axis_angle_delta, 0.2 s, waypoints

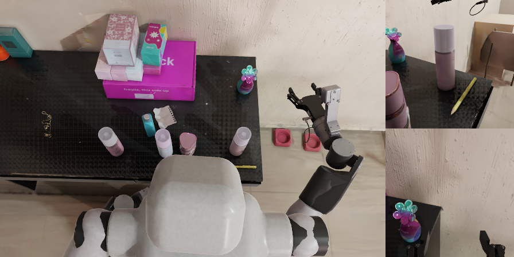R 465 -341 220, 93 21 -29, 22 -97 2, 70. L 206 15 64, 50 -78 -37, -84 -54 0, 70. Camera -32 26 1107, 37 -1 -93, 2 -100 2

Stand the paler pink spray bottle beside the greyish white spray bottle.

left position: 1.9 -5.6 1.7; rotation: -0.87 -0.47 -0.15 3.2; gripper: 7.0
